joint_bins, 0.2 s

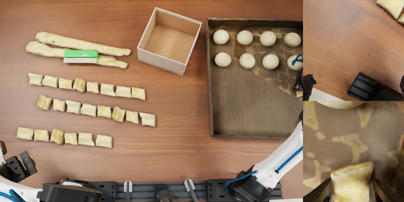R joints -38 134 106 -62 0 -38, 351 -532 23, 0 0 -100, -3 -100 0, 45. L joints 77 66 49 -66 8 46, 67 433 128, 17 8 -98, 50 -87 1, 94. Camera 38 27 919, 29 0 -96, -2 -100 -1

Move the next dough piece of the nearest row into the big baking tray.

128 119 127 126 128 129 126 128 128 128 128 128 128 255
